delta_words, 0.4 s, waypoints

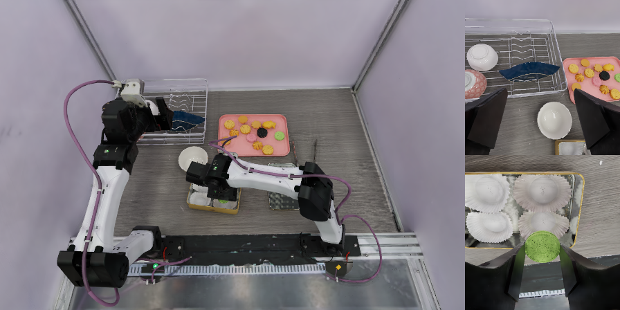R -49 845 328, 5 94 35, 99 0 -15, 43. L -254 622 522, 17 29 94, 98 -14 -13, 90. Camera 944, -2 86 50, 100 2 0

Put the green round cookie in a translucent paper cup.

R right 1 down 4 tipright 1 close 12 L right 0
